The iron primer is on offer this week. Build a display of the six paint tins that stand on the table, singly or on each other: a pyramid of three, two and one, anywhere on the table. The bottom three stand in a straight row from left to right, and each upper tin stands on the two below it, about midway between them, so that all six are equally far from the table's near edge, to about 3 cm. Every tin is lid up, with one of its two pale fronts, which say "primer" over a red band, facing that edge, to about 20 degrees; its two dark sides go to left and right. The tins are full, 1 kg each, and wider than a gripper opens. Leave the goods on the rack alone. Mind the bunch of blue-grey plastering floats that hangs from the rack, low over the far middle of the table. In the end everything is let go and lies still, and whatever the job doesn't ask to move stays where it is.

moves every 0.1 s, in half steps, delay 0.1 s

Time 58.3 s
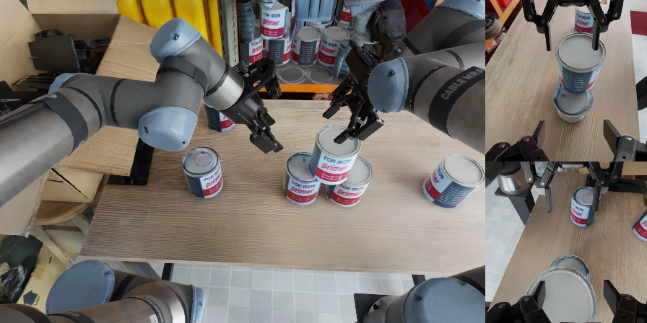C554 R544634367444582492486500599076 L516634363556583508514500401076

R459502489501530498500 L456500516499530502500
R457500488502528496500 L456500516499528502500
R456502490499528497500 L455502516499528502500
R456504490499526497500 L454504517499526502500
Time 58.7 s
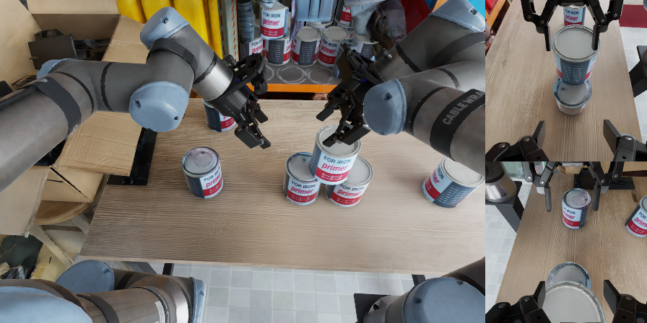C554 R539634365444583499498500600076 L510634365556583501502500400076

R455506491499526497500 L455506516499526502500
R455510491499524497500 L456510516499524502500
R455514491499524497500 L457514515499522502500
R455516491499522497500 L457516515499522502500
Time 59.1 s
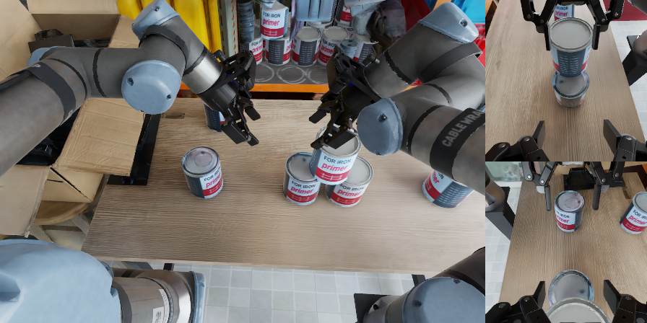C554 R534635364445584505509500600076 L505635368555583495491500400076

R457520492499522497500 L458520513501520503500
R457522492501520498500 L458520513501520503500
R456522494501520498500 L458522513501520503500
R456522494501518498500 L459522511499518502500
